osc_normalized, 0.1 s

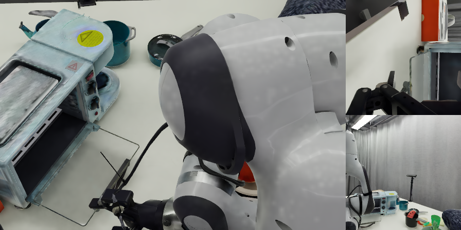R 343 283 83, 26 87 -42, 21 38 90, 88. Camera -122 144 955, 65 -1 -76, -2 -100 0

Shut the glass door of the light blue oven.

[0.004, 0.015, -0.005, 0.005, 0.000, -0.001, -1.00]
